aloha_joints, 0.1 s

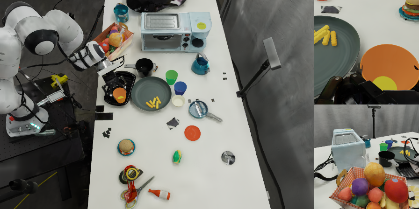R joints 4 34 15 -128 -80 110 -19, 486 -30 66, 20 -83 -51, -97 -24 1, 75. Camera 447 -711 1207, 17 42 -89, 93 -36 1
[0.074, 0.586, 0.267, -2.240, -1.394, 1.916, -0.330, 0.86]

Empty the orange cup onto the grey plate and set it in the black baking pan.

[0.083, 0.599, 0.266, -2.232, -1.405, 1.907, -0.314, 0.40]
